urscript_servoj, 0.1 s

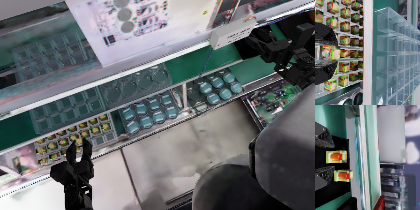R joints 19 -22 -23 -137 -36 45 -8, 486 -383 237, 94 -8 -34, -8 -100 0, 40. L joints 48 24 33 -130 37 27 -7, 353 431 120, 87 -2 -50, -2 -100 0, 31. Camera 163 171 852, 28 -11 -95, -38 -93 0
servoj([0.3358, -0.3894, -0.4000, -2.3894, -0.6317, 0.7926, -0.1355]) # right
rq_move(144) # right
servoj([0.8309, 0.4268, 0.5738, -2.2683, 0.6437, 0.4797, -0.1265]) # left
rq_move(170) # left

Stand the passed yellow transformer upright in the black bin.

rq_move(143) # right
servoj([0.8193, 0.4419, 0.5368, -2.2855, 0.6244, 0.4802, -0.1650]) # left
rq_move(205) # left
